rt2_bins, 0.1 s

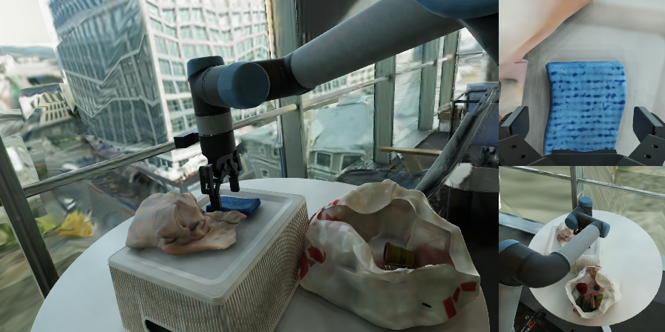R 733 150 187, -1 1 -100, 54 -84 -1, 85. Camera 170 422 471, 81 -49 -33, -55 -82 -12

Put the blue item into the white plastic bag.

0 128 128 128 128 128 128 1
